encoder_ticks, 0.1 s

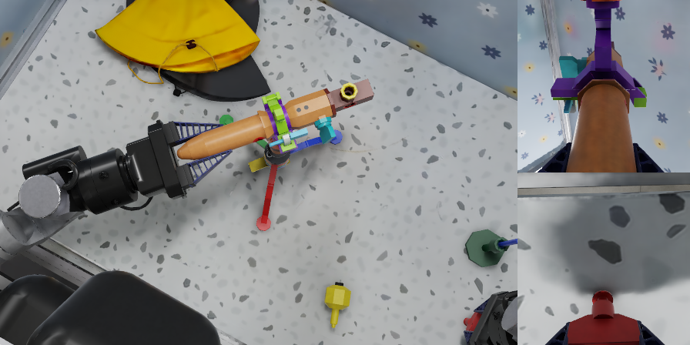R joints -33 -66 33 -62 -79 72 -5, 344 -474 41, -1 1 -100, -100 0 1, 42. L joints 12 30 -15 -127 112 17 -2, 373 65 306, 74 -67 6, 67 74 1, 40. Camera 191 -101 1317, 16 9 -98, 48 -87 0
1667,1298,2420,1338,1145,2870,1991,42,2189,2389,1882,597,3317,2247,2028,40

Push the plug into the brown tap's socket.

1691,1257,2402,1276,1120,2884,2003,0,2189,2389,1882,597,3317,2247,2028,0
